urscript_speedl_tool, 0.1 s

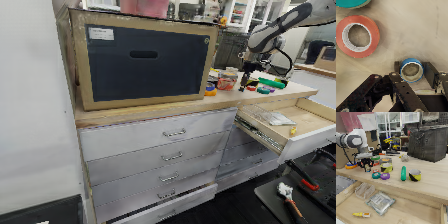R 486 297 944, 0 100 -1, -50 -1 -86, 37. Camera 311, 5 47 88, 100 -10 0

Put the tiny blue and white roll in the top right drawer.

speedl(in_tool([-0.002, 0.003, 0.001, -0.03, 0.00, -0.01]), a=5)
rq_move(254)
